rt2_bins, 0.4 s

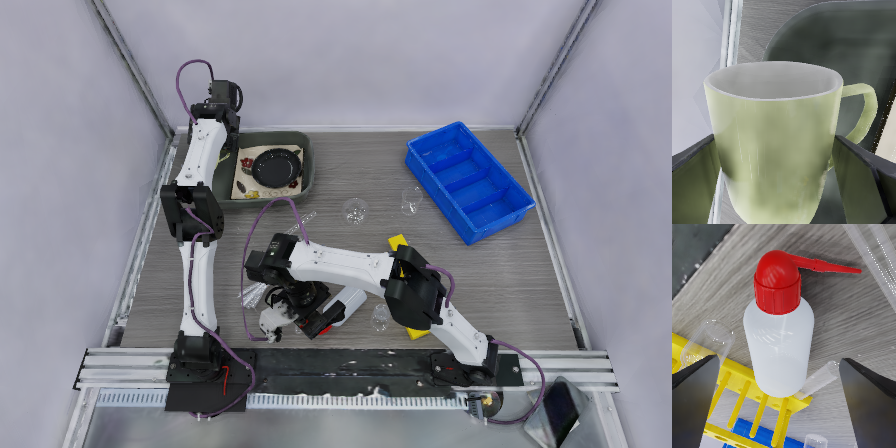R 122 40 81, -19 -18 -96, 67 69 -26, 86. L 573 384 137, 49 53 -69, 19 -84 -51, 75. Camera -171 -10 951, 51 3 -86, 1 -100 -2

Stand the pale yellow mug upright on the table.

0 128 128 128 128 128 128 0 128 128 125 127 130 128 153
